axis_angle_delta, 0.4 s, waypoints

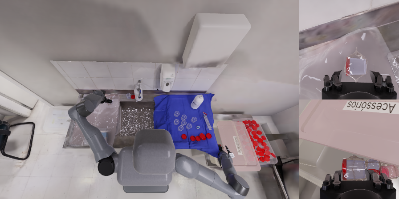R 157 -787 219, 43 -36 -83, -88 -39 -28, 54. L 608 408 416, 35 -1 -94, -27 -96 -9, 68. Camera -20 -11 1637, 47 -2 -88, 0 -100 2

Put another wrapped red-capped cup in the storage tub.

right position: 2.5 -4.4 -9.3; rotation: 0.37 -0.37 -0.85 5.7; gripper: 5.2
left position: 1.0 -0.1 -2.2; rotation: -0.56 -0.75 -0.35 0.3; gripper: 6.8
